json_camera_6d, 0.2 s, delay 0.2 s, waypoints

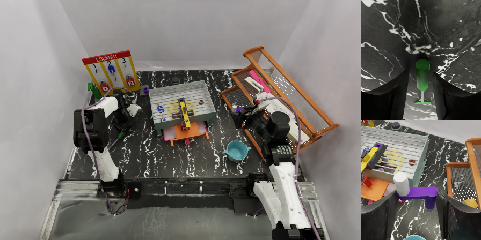R 242 -38 822, -45 -67 59, 89 -40 23, 57. L -307 60 1071, 6 48 88, 81 49 -32, 36. Camera 962, -2 -51 -86
{"right": {"position": [0.242, -0.038, 0.822], "rotation": [-0.079, -0.629, -0.773, 0.888, -0.397, 0.232], "gripper": 0.057}, "left": {"position": [-0.307, 0.060, 1.071], "rotation": [0.582, -0.730, 0.359, 0.811, 0.490, -0.318], "gripper": 0.036}}

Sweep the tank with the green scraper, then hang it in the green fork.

{"right": {"position": [0.242, -0.039, 0.821], "rotation": [-0.085, -0.633, -0.769, 0.886, -0.402, 0.233], "gripper": 0.016}, "left": {"position": [-0.307, 0.066, 1.072], "rotation": [0.585, -0.723, 0.368, 0.810, 0.492, -0.320], "gripper": 0.036}}
